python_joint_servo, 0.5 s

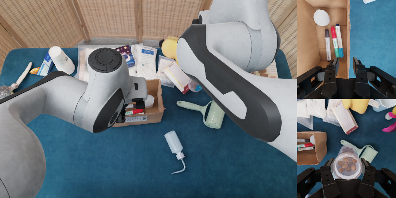R joints 12 -10 -2 -132 0 121 -44, 475 -171 293, -1 0 -100, 14 -99 0, 53. L joints -13 -14 -10 -153 -3 138 16, 371 89 187, -1 1 -100, -99 -13 1, 30. Camera 151 -7 872, 36 0 -93, 3 -100 1
right.servo_j([0.208, -0.180, -0.040, -2.298, -0.007, 2.112, -0.760])
right.gripper.move(0.053)
left.servo_j([-0.234, -0.238, -0.181, -2.663, -0.055, 2.414, 0.280])
left.gripper.move(0.030)

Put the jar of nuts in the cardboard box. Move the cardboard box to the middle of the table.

right.servo_j([0.256, -0.179, 0.069, -2.296, -0.064, 2.102, -0.577])
right.gripper.move(0.013)
left.servo_j([-0.181, -0.426, -0.073, -2.741, -0.043, 2.309, 0.432])
